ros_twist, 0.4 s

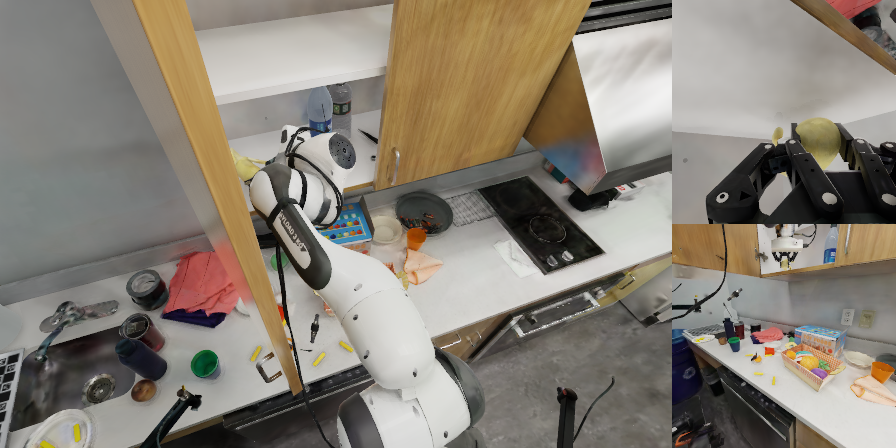R 762 276 559, 53 59 -61, -73 68 2, 39. Camera 91 159 1174, 62 -9 -78, -15 -99 0

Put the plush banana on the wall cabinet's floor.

twist: {linear: {x: 0.003, y: 0.003, z: -0.032}, angular: {x: 0.00, y: 0.00, z: 0.00}}
gripper: {position: 0.007}
